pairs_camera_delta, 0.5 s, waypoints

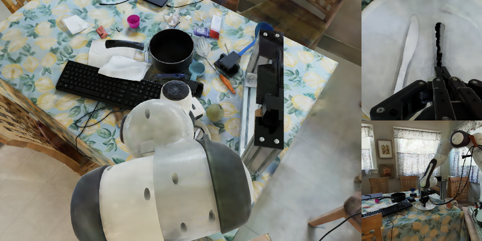R -15 71 1019, -1 44 90, -97 -22 10, 0. Camera 971, 0 -45 -89

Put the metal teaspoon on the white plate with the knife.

position x=+0 y=-1 z=-6 rotation rx=-0.9 ry=+0.4 rz=+0.0 grip=+24
